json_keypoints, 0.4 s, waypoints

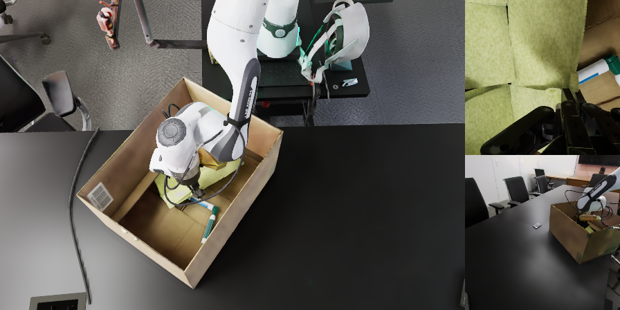R 574 -289 85, 1 5 -100, 82 57 4, 6. Camera 1000 -174 1149, -46 0 -89, 2 100 -1
{"arm": {"points": [572.4, -294.5, 205.1, 563.3, -296.0, 84.7, 584.5, -281.3, 85.7]}}

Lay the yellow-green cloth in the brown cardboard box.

{"arm": {"points": [572.8, -294.1, 205.2, 563.5, -295.4, 85.0, 583.8, -281.4, 85.8]}}
